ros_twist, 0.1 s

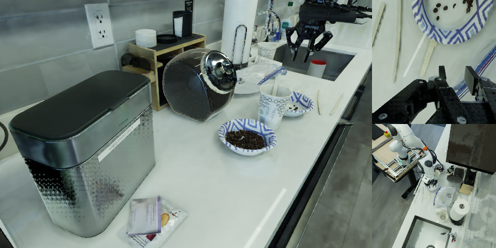R 606 -117 159, 12 -5 -99, 65 76 4, 32. Camera 78 571 401, 75 -38 -54, -45 -89 1

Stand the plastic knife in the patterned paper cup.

twist: {linear: {x: 0.031, y: -0.077, z: -0.043}, angular: {x: 0.09, y: 0.09, z: -0.20}}
gripper: {position: 0.032}
